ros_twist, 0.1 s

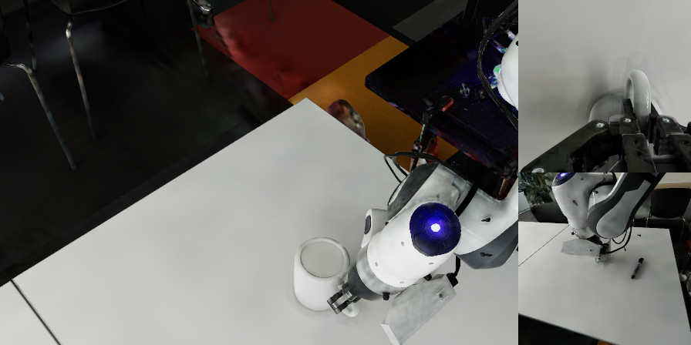R 646 58 54, -2 -35 -94, 100 -5 0, 13. Camera 1177 410 1078, -45 -49 -75, -73 68 0

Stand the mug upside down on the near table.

twist: {linear: {x: 0.000, y: 0.000, z: 0.000}, angular: {x: -0.01, y: 0.04, z: 0.01}}
gripper: {position: 0.000}
